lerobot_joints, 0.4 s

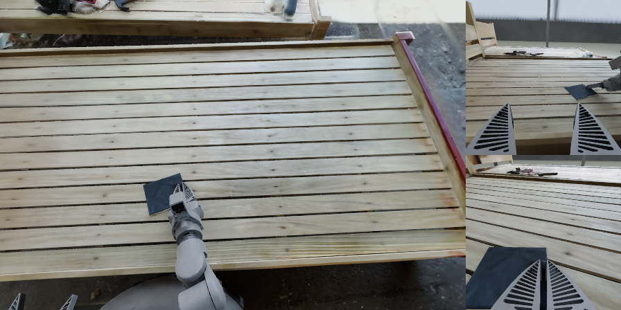R joints -39 -7 -19 -109 16 -65 -6, 650 -35 21, 73 27 -63, 35 -94 -1, 8. L joints 127 -3 -7 -164 -6 17 -7, 341 243 161, 93 -3 -36, -3 -100 2, 119. Camera 477 -211 790, 36 -1 -93, -1 -100 1
{"right_j1.pos": -39.0, "right_j2.pos": -7.2, "right_j3.pos": -18.9, "right_j4.pos": -108.6, "right_j5.pos": 16.3, "right_j6.pos": -64.7, "right_j7.pos": -6.1, "right_grip.pos": 7, "left_j1.pos": 127.4, "left_j2.pos": -2.5, "left_j3.pos": -7.3, "left_j4.pos": -163.7, "left_j5.pos": -5.7, "left_j6.pos": 17.3, "left_j7.pos": -6.6, "left_grip.pos": 99}

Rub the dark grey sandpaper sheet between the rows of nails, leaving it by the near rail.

{"right_j1.pos": -35.8, "right_j2.pos": -2.6, "right_j3.pos": -24.9, "right_j4.pos": -103.3, "right_j5.pos": 17.3, "right_j6.pos": -63.0, "right_j7.pos": -12.1, "right_grip.pos": 0, "left_j1.pos": 127.4, "left_j2.pos": -2.5, "left_j3.pos": -7.3, "left_j4.pos": -163.7, "left_j5.pos": -5.7, "left_j6.pos": 17.3, "left_j7.pos": -6.6, "left_grip.pos": 99}
